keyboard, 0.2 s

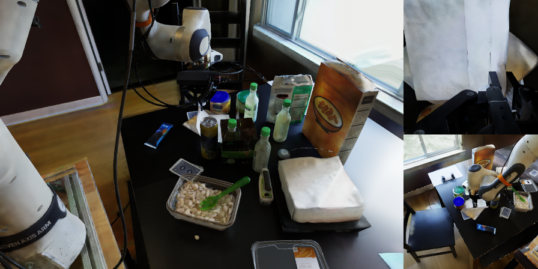R -29 544 793, -1 100 -2, -100 -1 7, 9. Camera 635, -2 65 76, 100 4 0

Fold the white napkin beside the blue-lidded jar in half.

> d6 s1 x9
